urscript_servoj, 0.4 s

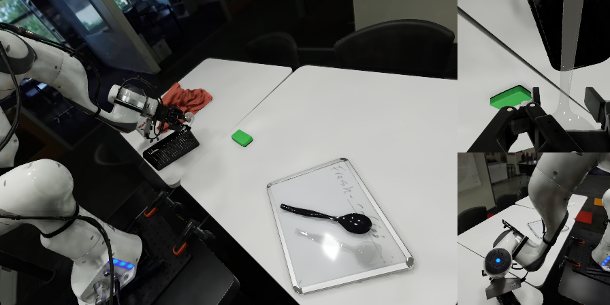R joints 58 39 -19 -116 -49 153 129, 519 331 131, 46 -30 -84, 65 75 9, 55. Camera 222 -619 684, 30 71 -64, 66 -64 -40
servoj([1.0177, 0.6806, -0.3392, -2.0251, -0.8557, 2.6676, 2.2490])
rq_move(96)

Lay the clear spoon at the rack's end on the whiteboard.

servoj([1.0157, 0.6999, -0.3415, -2.0062, -0.8565, 2.6715, 2.2538])
rq_move(95)
